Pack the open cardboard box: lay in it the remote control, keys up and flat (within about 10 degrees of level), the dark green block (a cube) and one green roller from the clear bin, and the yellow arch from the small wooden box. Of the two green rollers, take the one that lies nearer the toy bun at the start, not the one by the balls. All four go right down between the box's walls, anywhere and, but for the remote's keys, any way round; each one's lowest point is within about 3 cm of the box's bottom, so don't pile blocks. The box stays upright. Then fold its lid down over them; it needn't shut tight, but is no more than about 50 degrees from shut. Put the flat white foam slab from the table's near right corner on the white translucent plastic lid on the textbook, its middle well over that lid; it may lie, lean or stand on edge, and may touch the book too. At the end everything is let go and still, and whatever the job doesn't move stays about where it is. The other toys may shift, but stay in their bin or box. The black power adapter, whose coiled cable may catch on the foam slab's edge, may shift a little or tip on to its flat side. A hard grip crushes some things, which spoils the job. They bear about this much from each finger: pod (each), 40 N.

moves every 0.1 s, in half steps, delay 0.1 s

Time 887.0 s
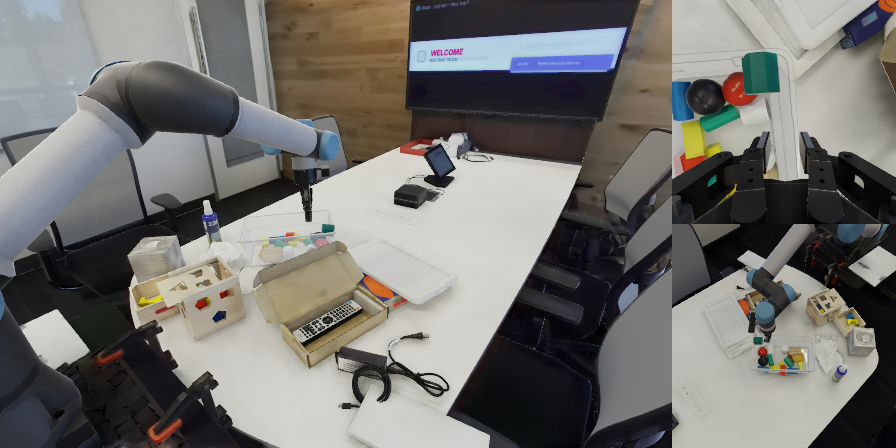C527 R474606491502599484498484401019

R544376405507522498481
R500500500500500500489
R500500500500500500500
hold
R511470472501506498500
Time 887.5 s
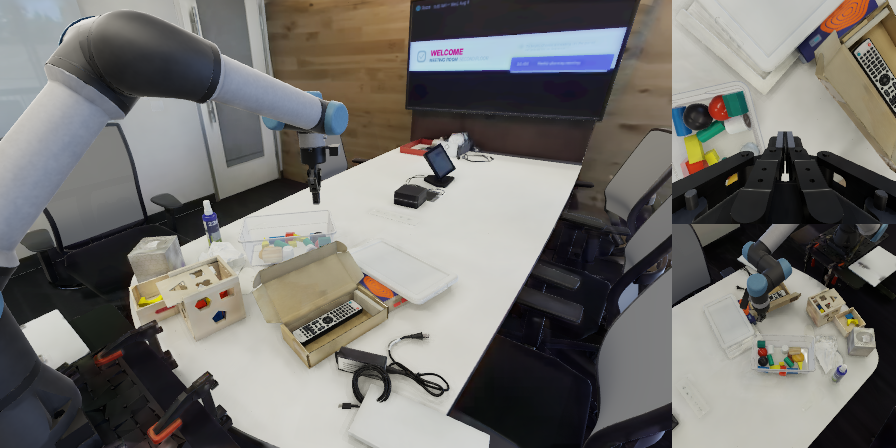C527 R480592481502599487490487401001

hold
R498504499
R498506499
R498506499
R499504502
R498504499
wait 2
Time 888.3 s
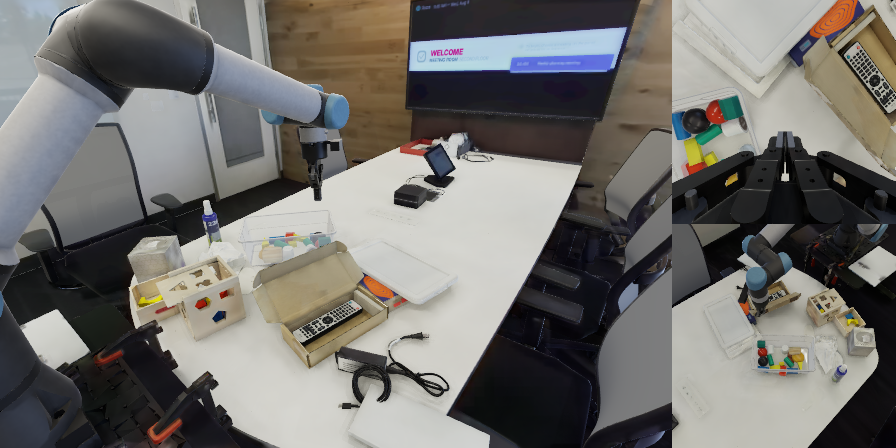C527 R480592481502599486490486401001

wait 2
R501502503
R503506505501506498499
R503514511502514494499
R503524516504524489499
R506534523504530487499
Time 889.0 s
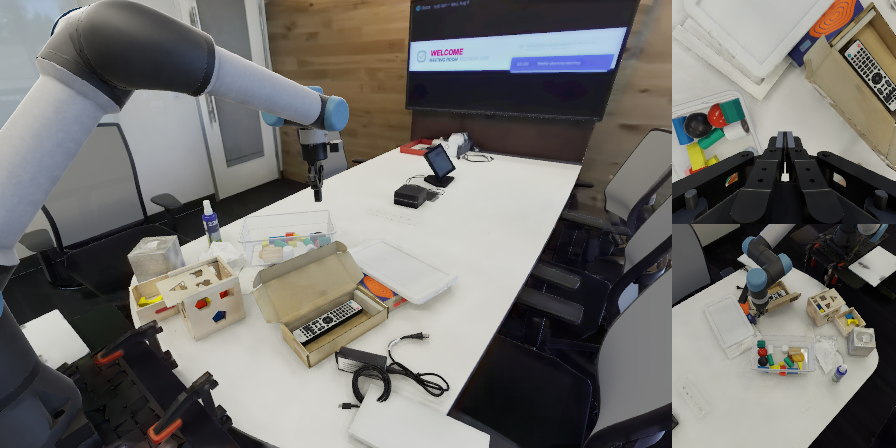C527 R480594482504599487482488402001

R505542525505534483499
R506546529506540481499
R505548531508544480499
R505552531511548478499
R504552533513550477499
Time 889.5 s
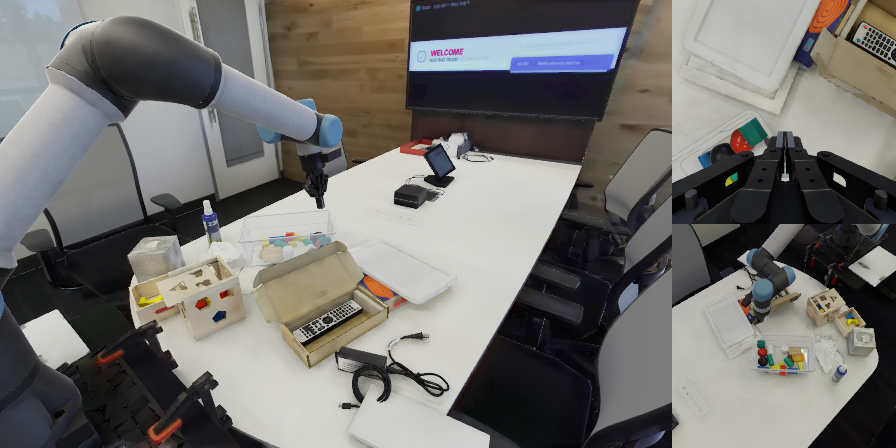C527 R482603489515598490452499412001

R503554532515552478499
R500554534517554478499
R499554531519554479499
R495552530521552479499
R494550525522550482499
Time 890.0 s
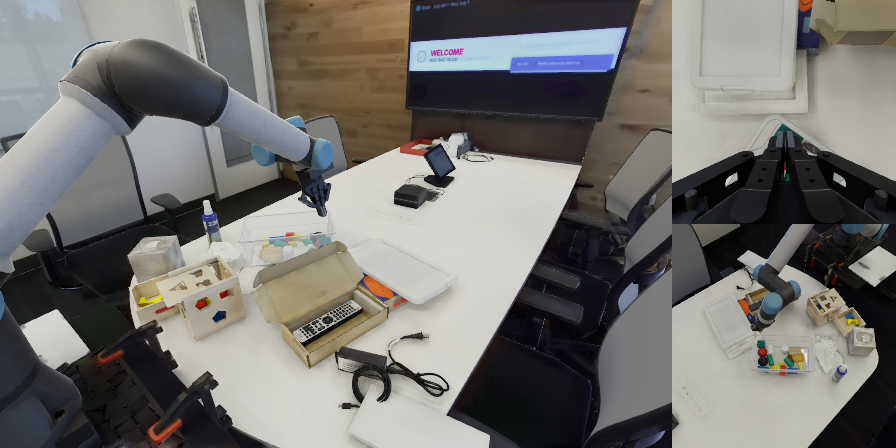C527 R482614496530595494422521441001

R492546525522546484499
R493542521522544484499
R492538519519538485499
R493532515518534489499
R495528511515526492499
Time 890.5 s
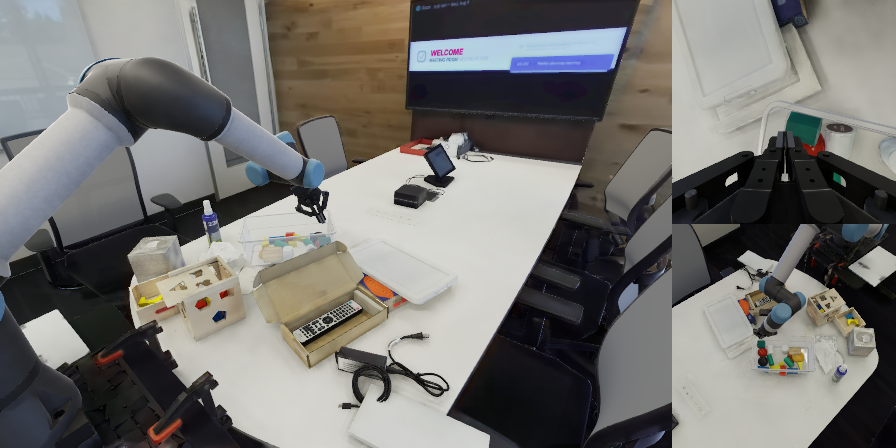C527 R481622501539592498412537471001

R496520507513520493499
R497514503506512495499
R497508501503506499499
R498506499
hold
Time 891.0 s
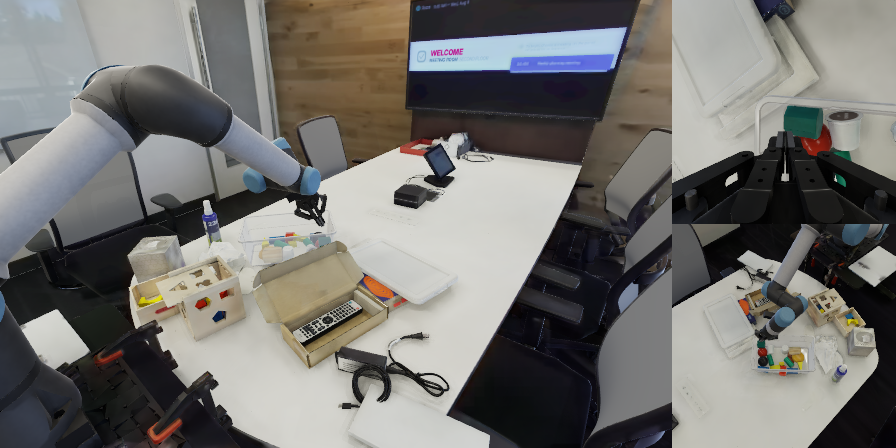C527 R480625503543590500411542484001

hold
hold
R501514498500500500540
R501524498500500500540
R503532499500500500540
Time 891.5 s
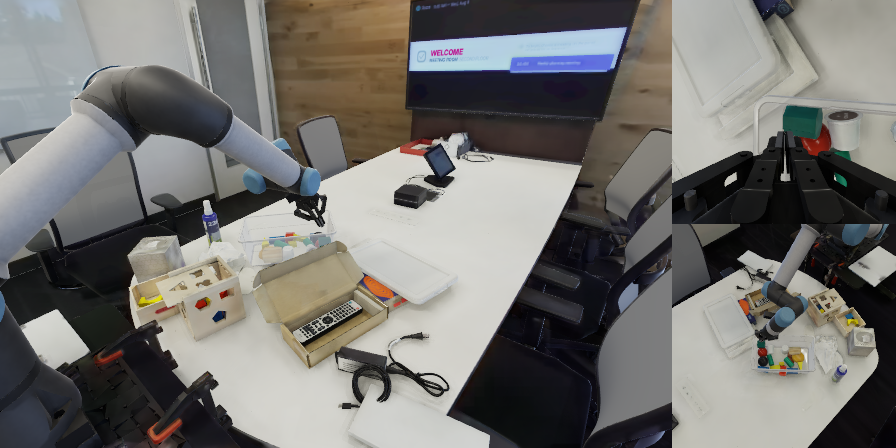C527 R480627503543590500411542484015

R503532499500500500537
R504532501500500500525
R504528501500500500514
R504520501
R504516499
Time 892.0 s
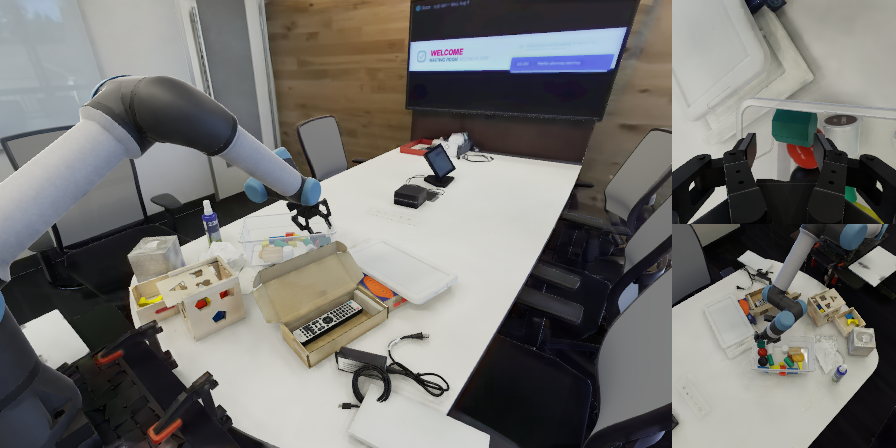C527 R480633502543590500411542484052

R506518502
R508518502
R506518502
R506514502
R506514502
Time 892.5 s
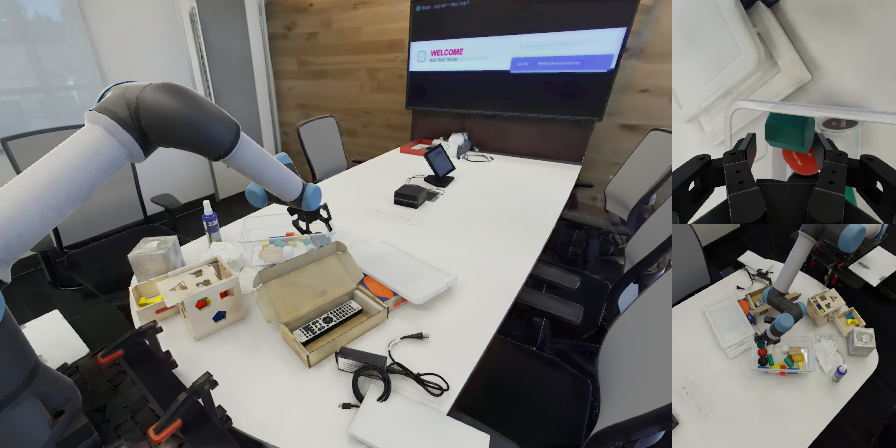C527 R480637502543590500411542484052

R506512502
R504512499
R504508499
R504508501
R502508501
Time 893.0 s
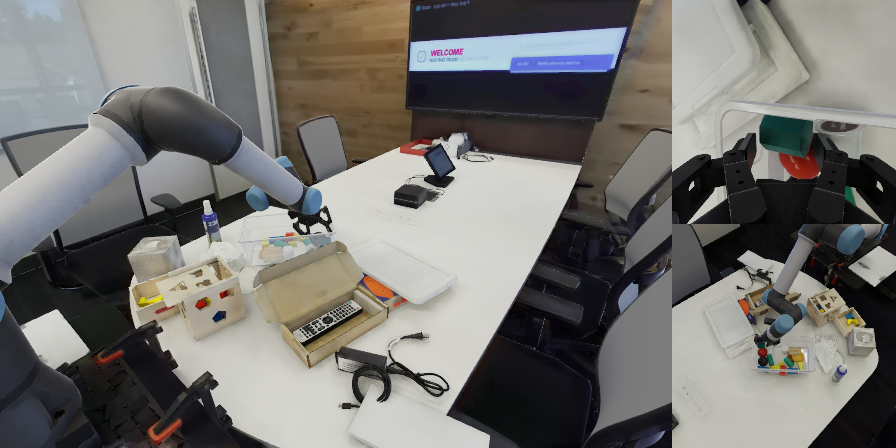C527 R480639503543590500411542484052

R502508501
R502506501
R502506501
R500506500499500502500
R498504499499500504500
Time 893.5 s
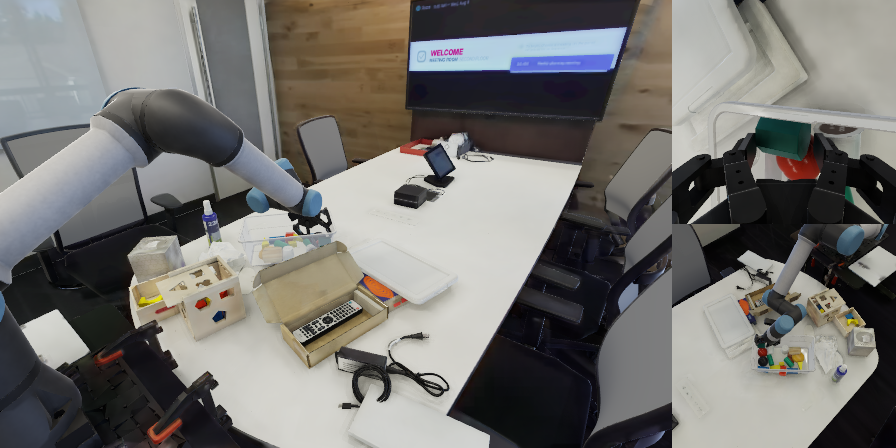C527 R480641502542591500411542484052

R496502501500500508500
R497502501499500510500
R497500501500500508500
R499496502500502508500
R498498499499502510500
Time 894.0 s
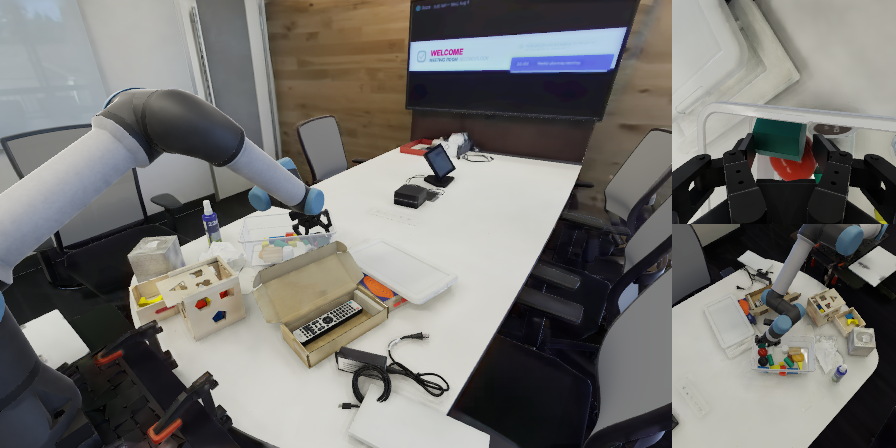C527 R479642502537593498408536483052

R498496499498502514500
R497496501500500515500
R497492501500502515500
R499492502500502513500
R501490503498502512500
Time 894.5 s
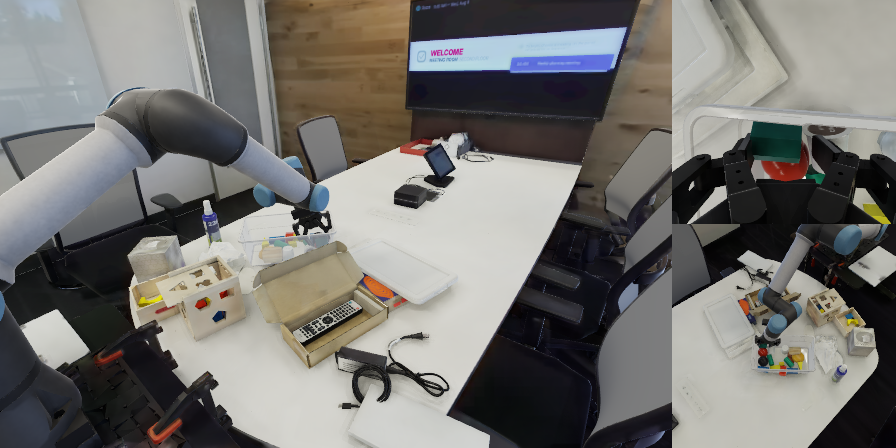C527 R477643502526596496405525484052

R501492504500500513500
R501492503500500508500
R502496501
R504496501
R503496503
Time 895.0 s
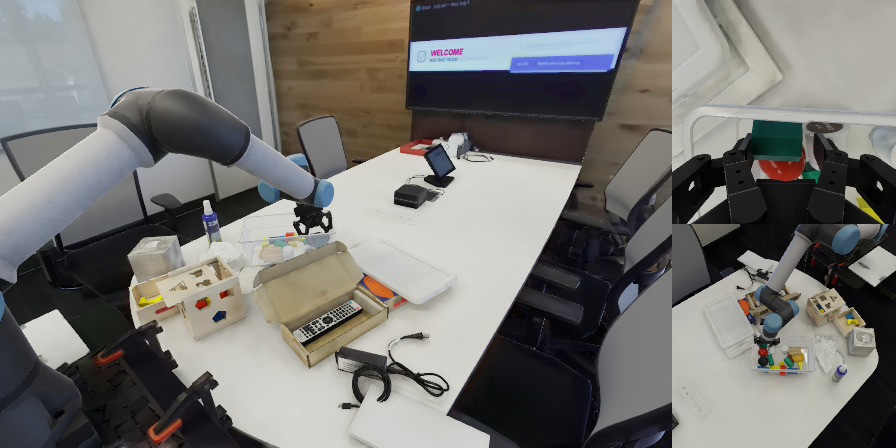C527 R477643502521598496403520484052

R504496501
hold
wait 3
R502498501500500500494
R504498499500500500494
R505500497500500500460
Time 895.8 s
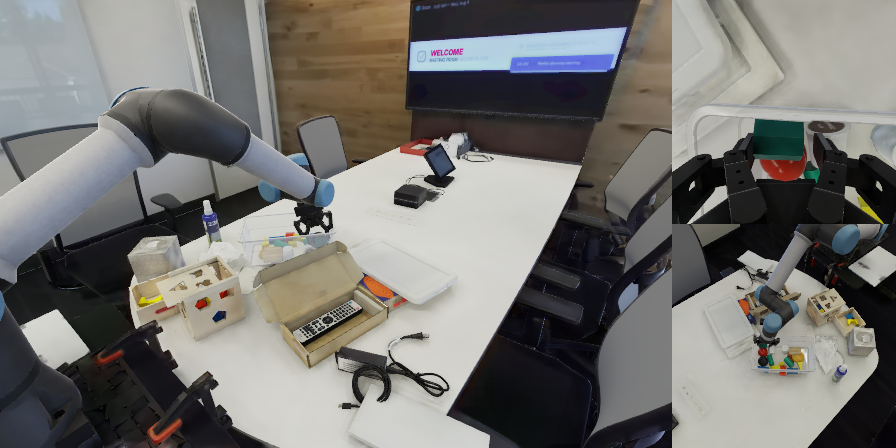C527 R478642502521598496403520484046

R505500497500500500460
R503500499500500500460
R503500499500500500462
R503498499500500500462
R501498498500500500462
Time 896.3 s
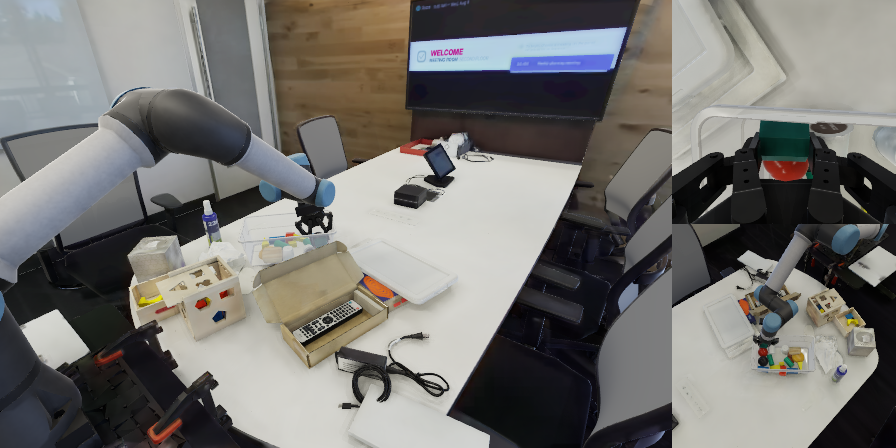C527 R478642502521598496403520484038

R498488499
R497478503
R496470505
R494468505
R494466506
R492466506501500503490
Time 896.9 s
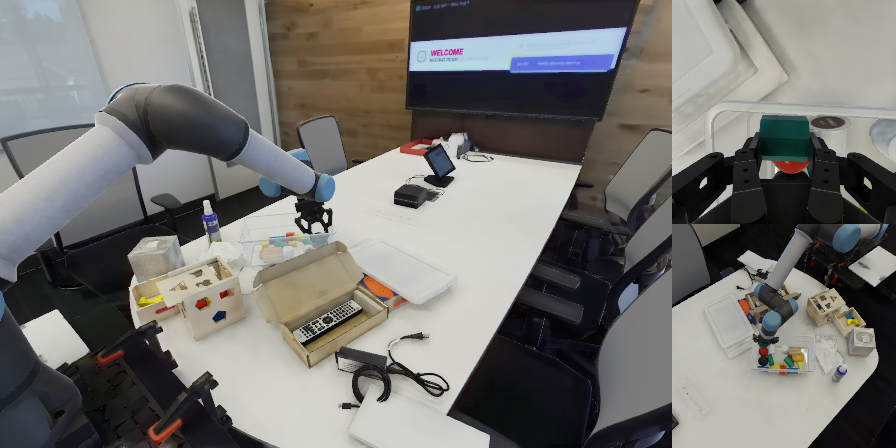C527 R478638502521598496403520484038

R491468508
R491468508503500503490
R493468508501500503490
R493466508501500504490
R494466506
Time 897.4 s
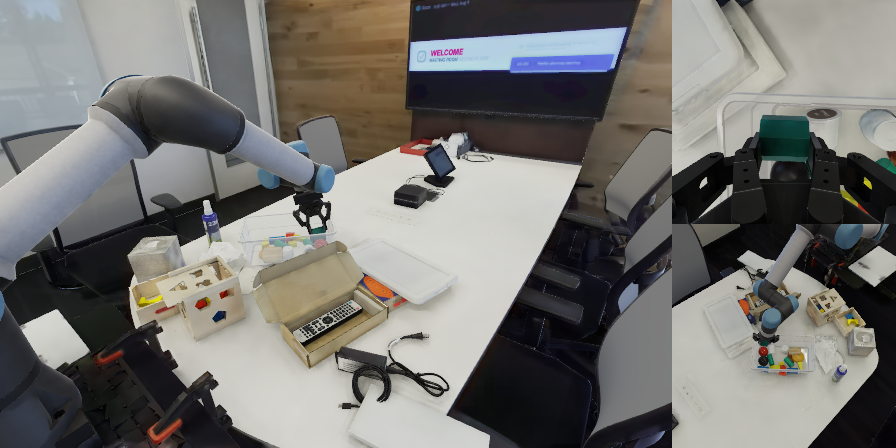C527 R476632503519598496403518484038

R494466506503500505490
R496476505
R498486506
R499494504
R499494502
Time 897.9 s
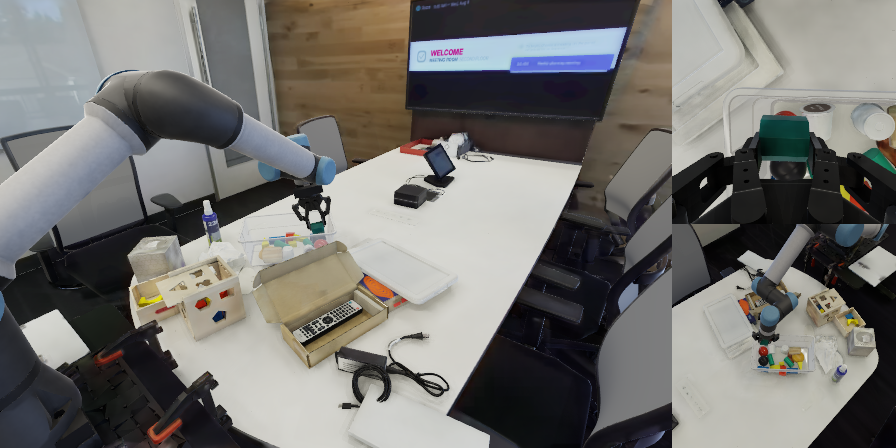C527 R476628504516599497402515485038

R499496502
R499496502
hold
hold
hold
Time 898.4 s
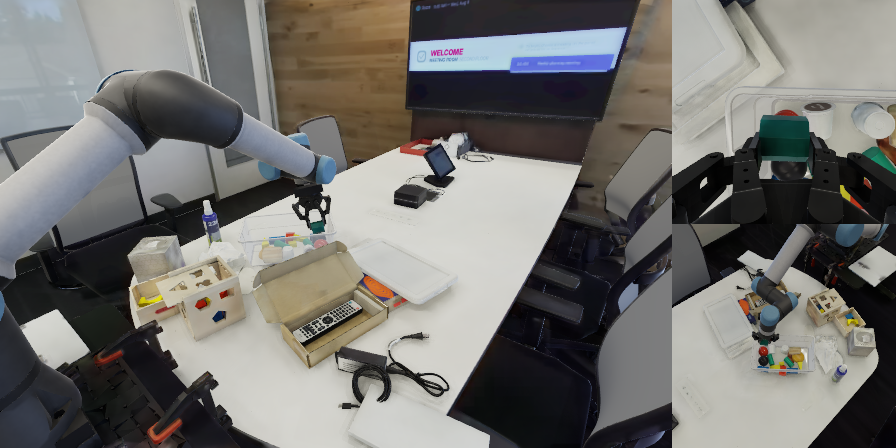C527 R476627504516599497402515485038

R504476487500496500490
R515420452499484502490
R523354407499468504490
R521320372498460506490
R510332367500460506490
R500386398501472504490
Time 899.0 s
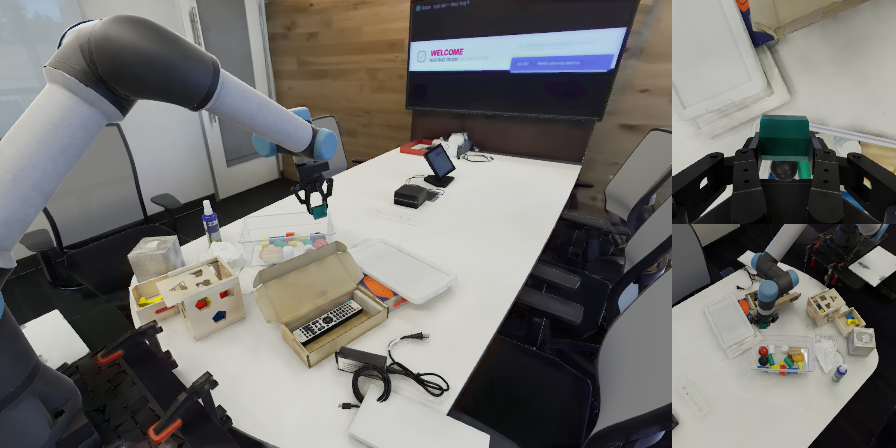C527 R479599485514599499408512464038

R500446448501486503490
R500488485
hold
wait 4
R509514484497498501490
R534550444497494503490
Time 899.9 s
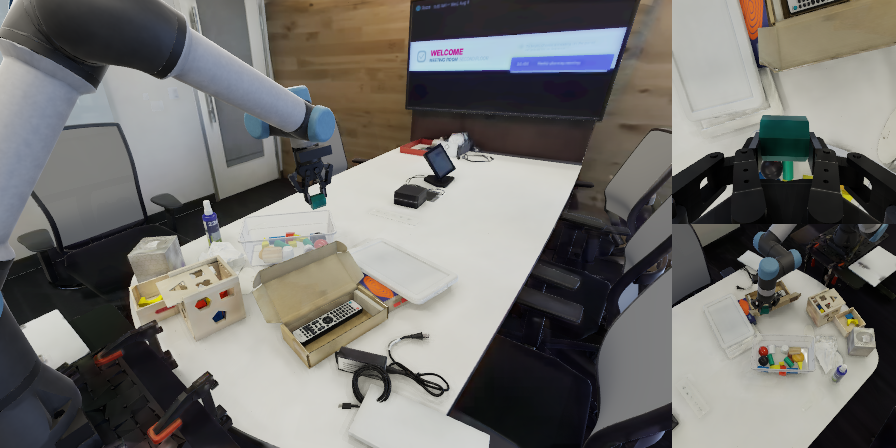C527 R479592478512599501410512458038

R562596383496488507490
R577636325495484509490
R569652285496480511490
R546650263496478511490
R517636262498478512490
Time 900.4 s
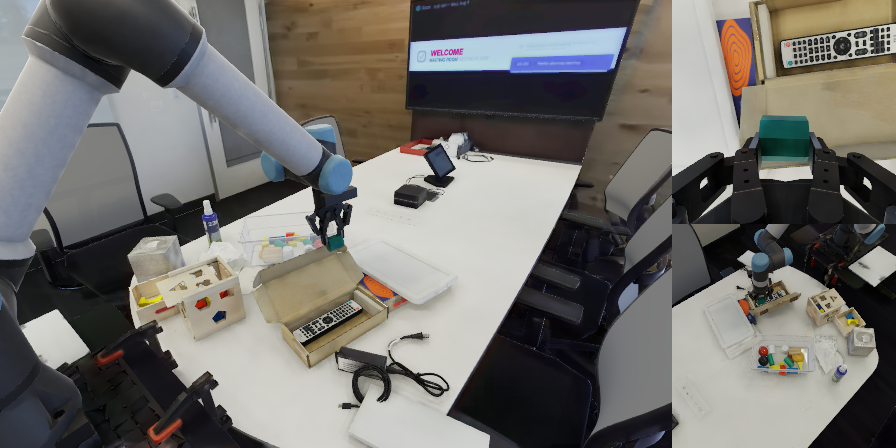C527 R493620440505600499415504447037

R491610288501480511490
R477580332504484508490
R479546393503490505490
R490518453
R499502489
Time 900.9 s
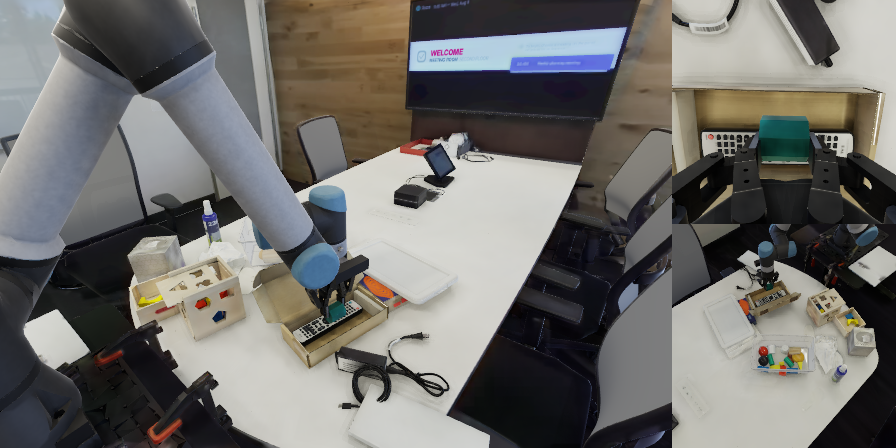C527 R490637407500600500421500438037

hold
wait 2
R501508498
R502520494
R502530492
R503534490
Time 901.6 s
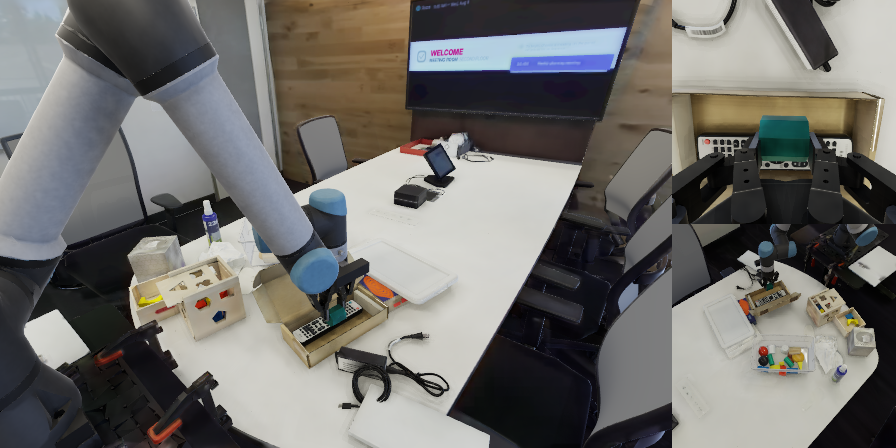C527 R490639405500600500422500438037

R502534492
R502536492
R502536494
R501536496
R500534500
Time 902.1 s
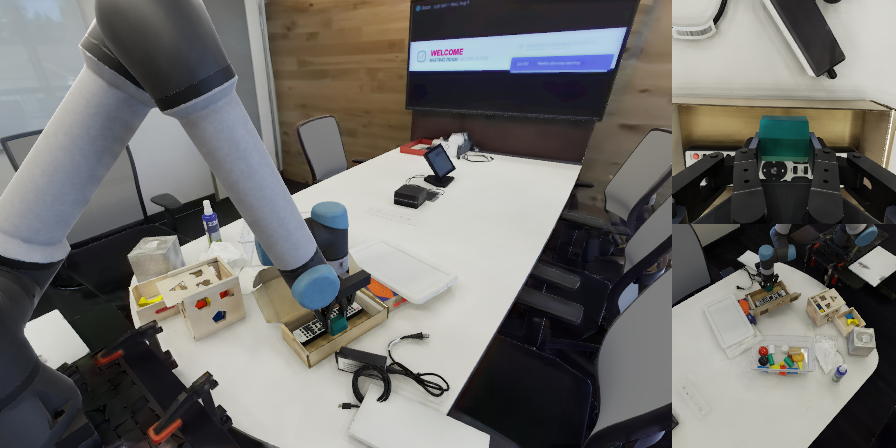C527 R491645404500600500422500438037

R497532503
R493524510
R487514515
R486508519
R486508519
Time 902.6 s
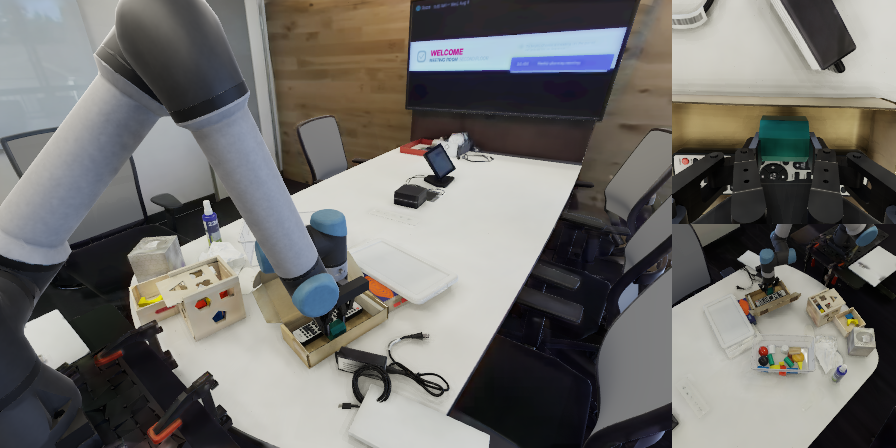C527 R489650406500600500421500438037

R490508513500502500514
R494506506500502500509
R497504501500500500509
R496506501
R496504501
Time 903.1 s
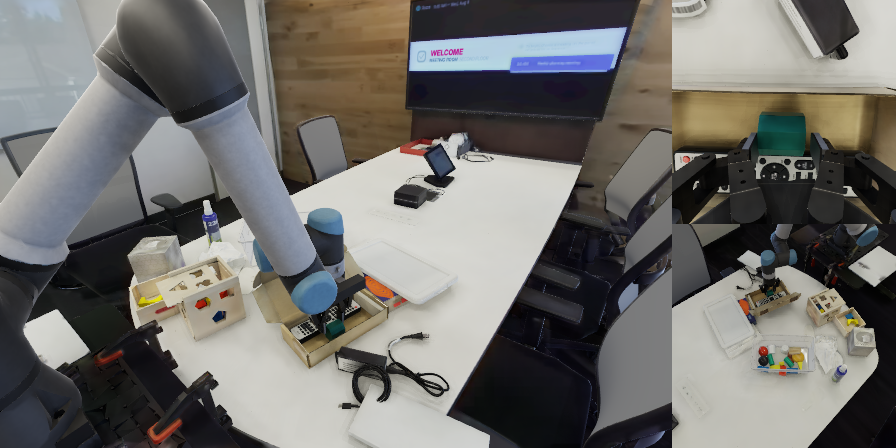C527 R488650408500600500421500438046

R496500501
R498488499
R500480500
R500472500
R500472500
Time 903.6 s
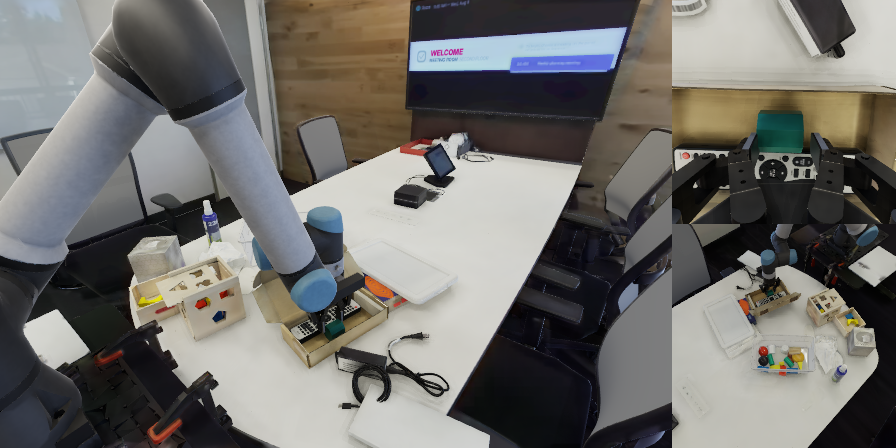C527 R488648408500600500421500438046

R500470500
R500470500
R500470500
R500470500
R500478500
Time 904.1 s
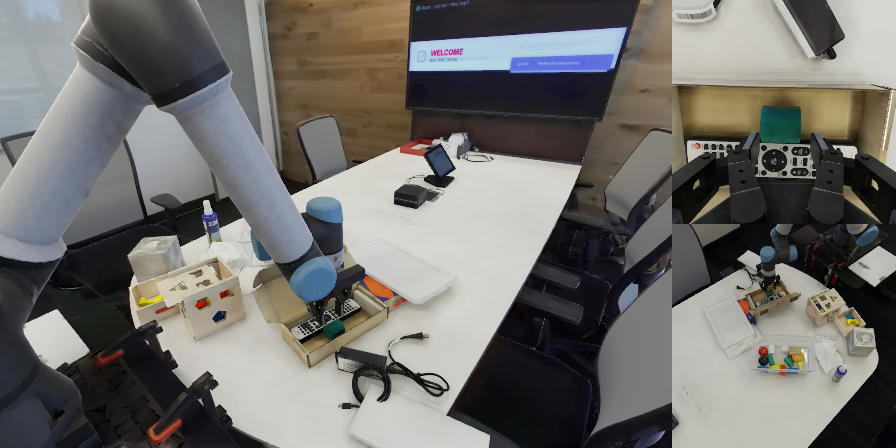C527 R488642408500600500421500438046

R500488500
R498496499
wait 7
R499486525500490500500
R488448584500464500500
R468394658500432500500
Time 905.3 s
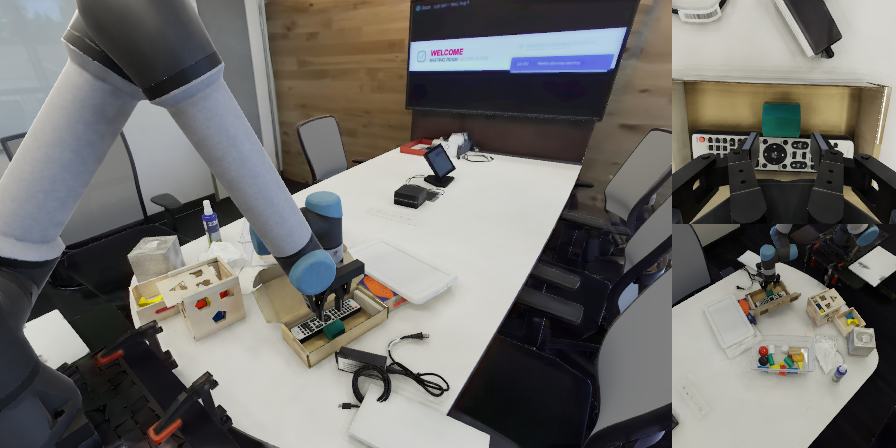C527 R487638412500600500426500433046

R439352703502412501500
R420346695502414501500
R430382637502438501500
R463440566500470500500
R492482519500492500500
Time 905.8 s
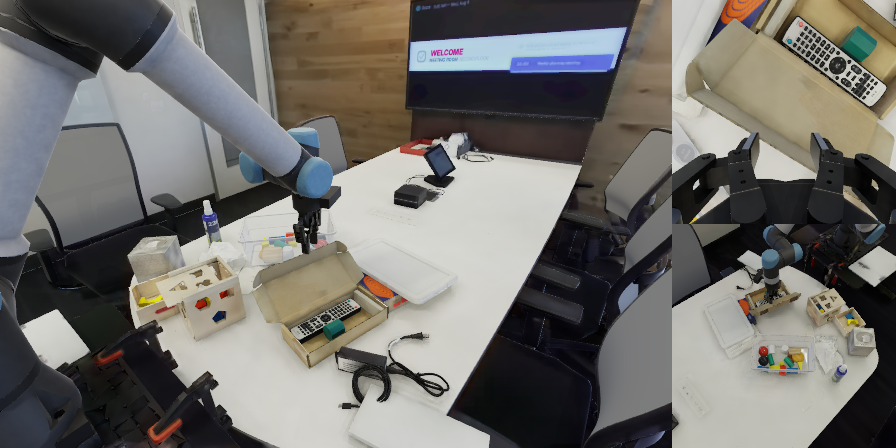C527 R473611447499600500471500404046

R503498503
R503498503
hold
hold
hold
hold
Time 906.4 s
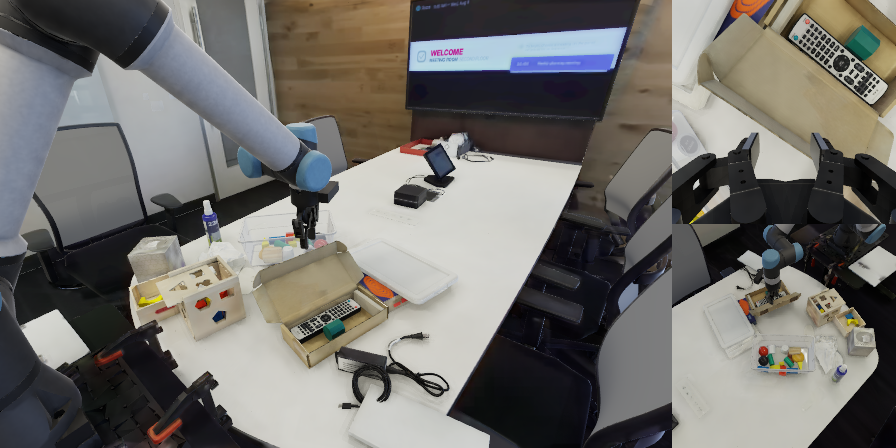C527 R474611447499600500471500404046

hold
R501502511500496500500
R497506537500482500500
R490514579502462501500
R478522619502442501500
R463530648501428503500
R444536667499418502500
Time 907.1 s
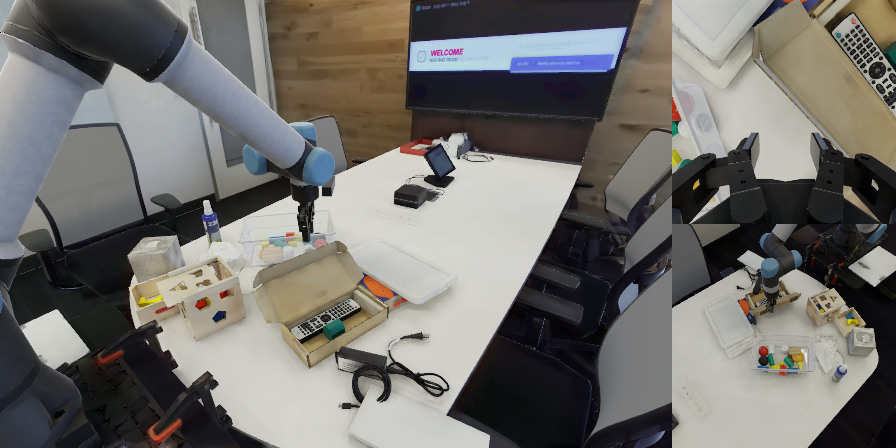C527 R472613463499600501496501400046

R425542674499412502500
R409546673500410500500
R398548661501412503500
R393550643501420503500
R399546617499430502500
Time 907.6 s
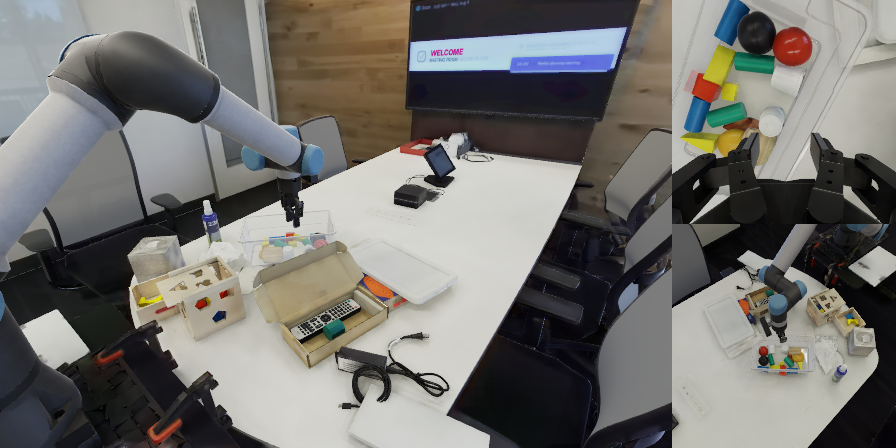C527 R451622504497600500564502423046

R415538585500446500500
R444526552500466500500
R474516521499486502500
R492508504
R499506497
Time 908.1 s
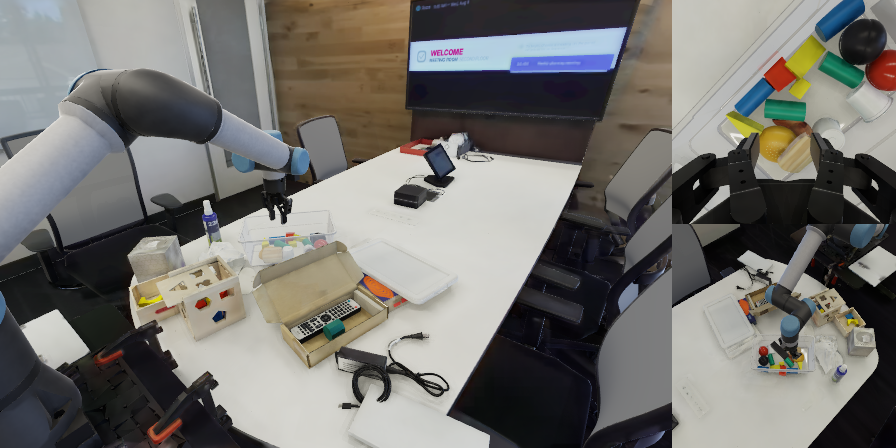C527 R440627516497600500581503442046

R499506497
R499506497
R499506497
R499504497
R499504497
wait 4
R500512500501498498521
R500522500501498498521
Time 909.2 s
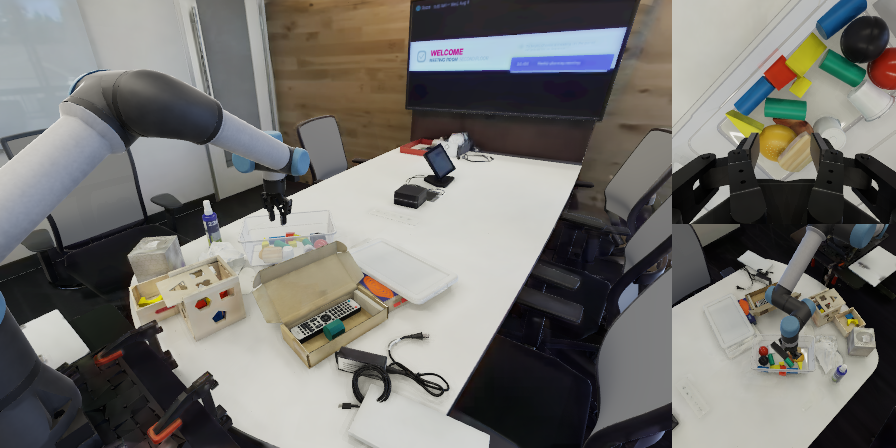C527 R440627515497600500581503442047

R500530500501498498519
R499530497503500499507
R499532497
R499532497
R498532499500498500500
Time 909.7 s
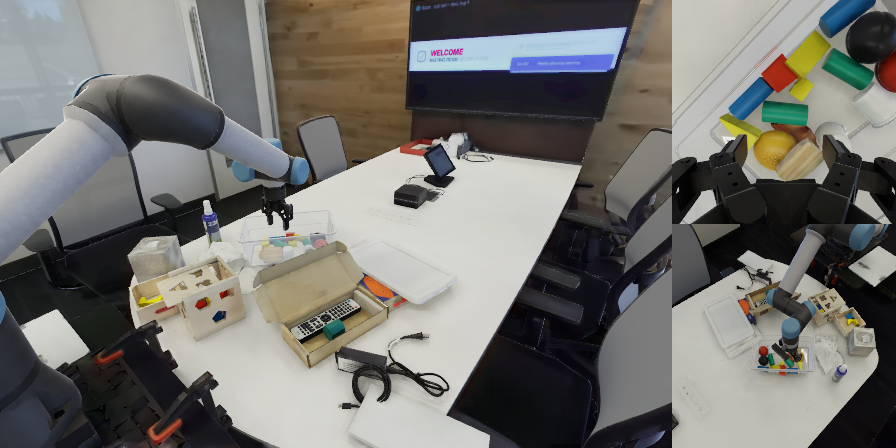C527 R440635515498600501582502442067

R498530499
R498530499501498498500
R498530499
R498530499
R498530499503498499500
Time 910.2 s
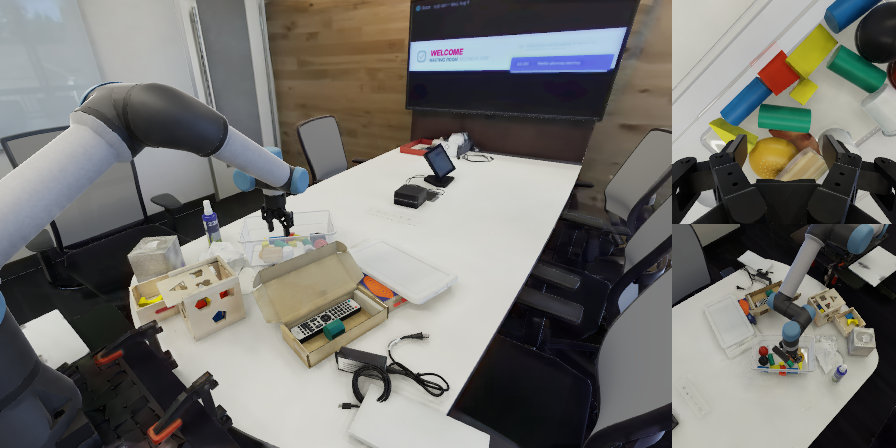C527 R439641515498600501582502443067

R499530502
R499530502
R499532502
R499530502
R499528504
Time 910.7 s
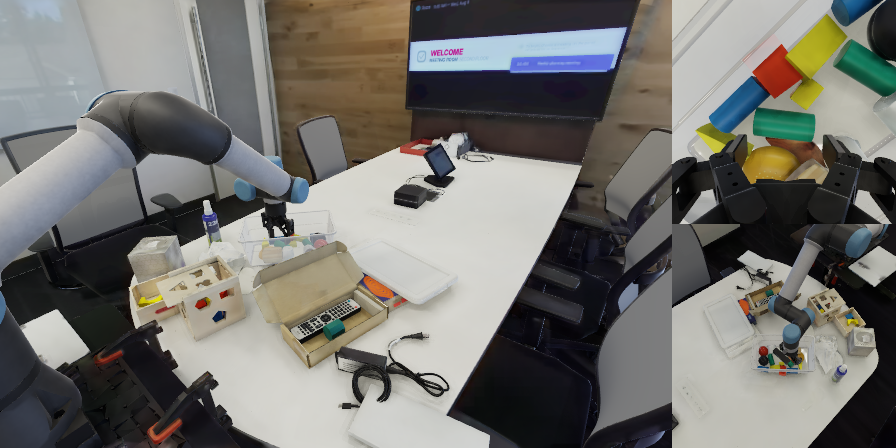C527 R439649514499600502583502444067

R499526504
R501522504
R501520504
R500510506
R501502504
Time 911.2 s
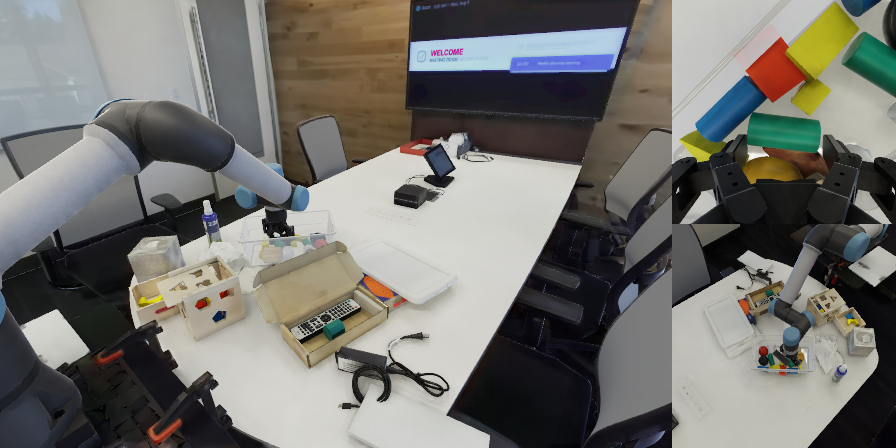C527 R439654514499600502583502444067

R501494504500500500460
R501494504500500500460
R501494504500500500460
R501494504500500500460
R501494503500500500460
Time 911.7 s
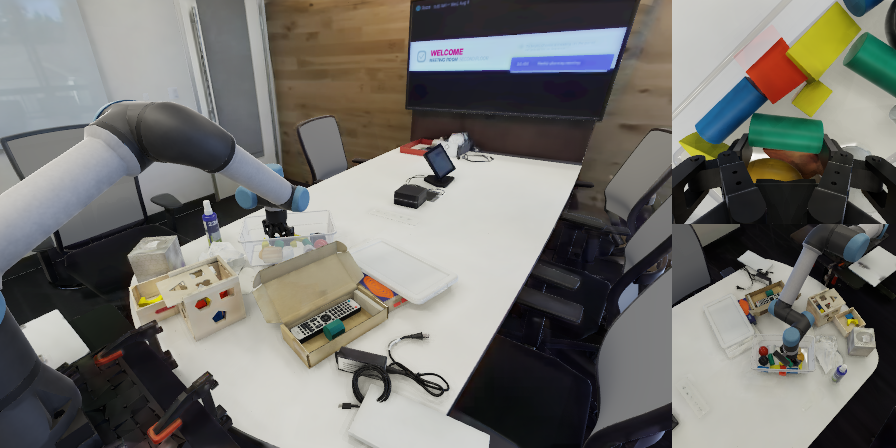C527 R439654515498600502583502444058

R501494503500500500460
R499484502
R499474502
R499464502
R501462503
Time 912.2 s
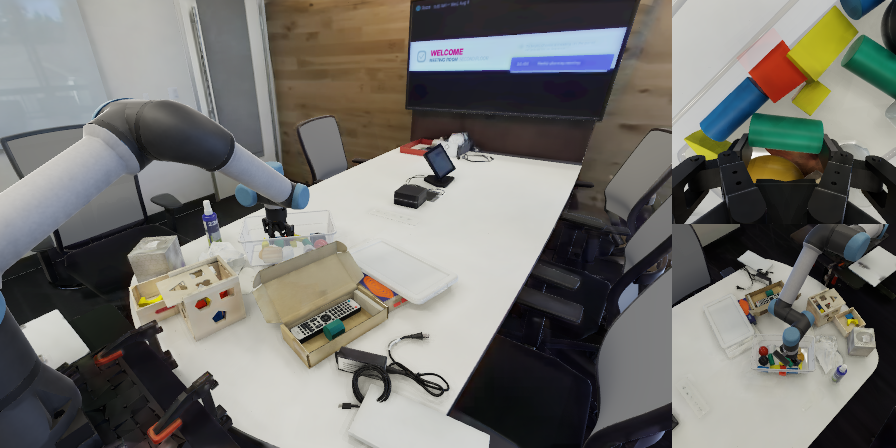C527 R439651515498600501583502444058

R501460503
R500460500
R500460500
R500460500
R501460503
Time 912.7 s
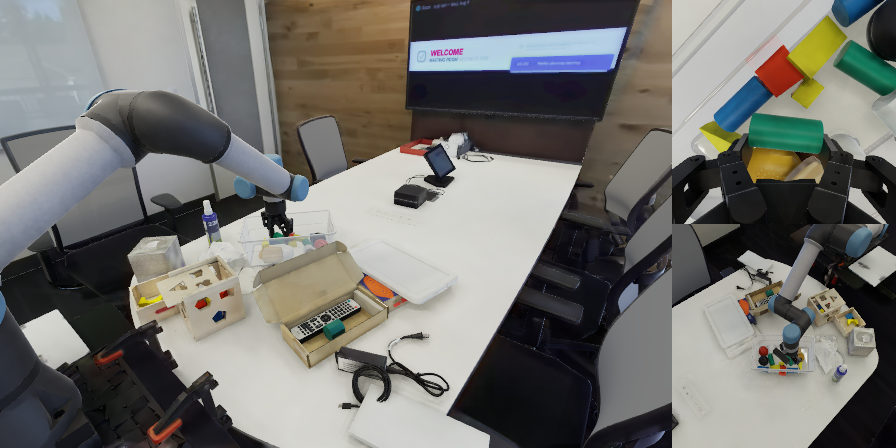C527 R439644515498600501583502444058

R502458501
R502470501
R500480500
R502490501
R502490501
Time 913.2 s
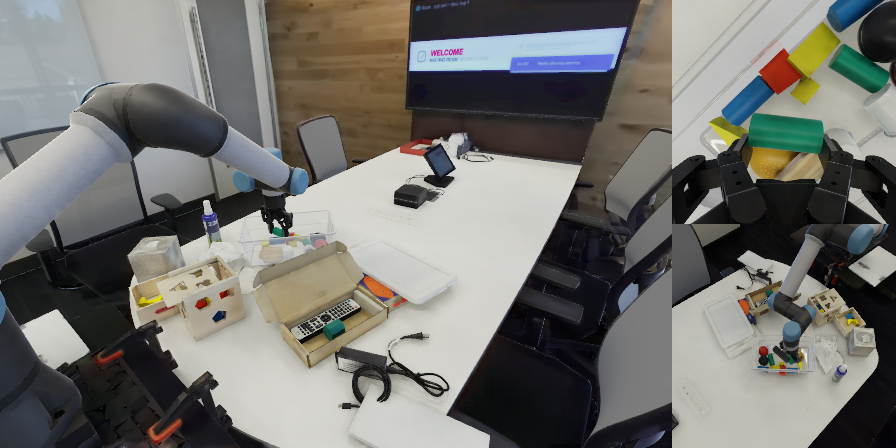C527 R439640515498600501583502444058

R501490503
R501490503
R501494503
R502496501
hold
hold
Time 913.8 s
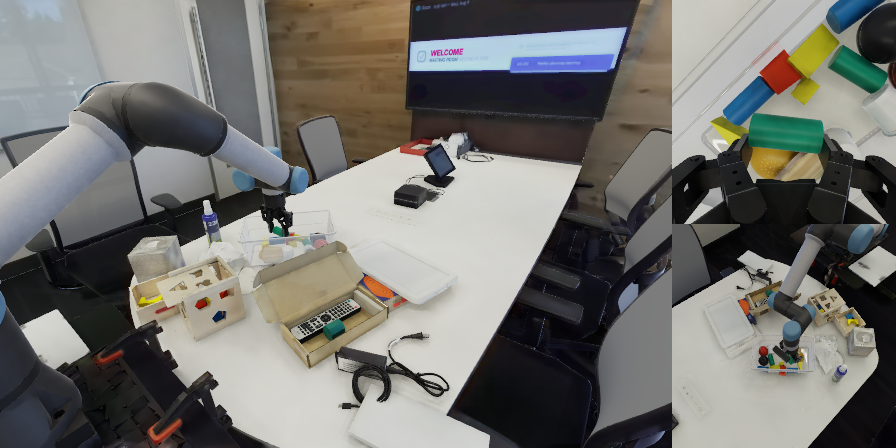C527 R439640515498600502583502444058

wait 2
R513486492501508498490
R551452465500526500490
R597406423500550500490
R631368382500572500490
R639350349498584499490
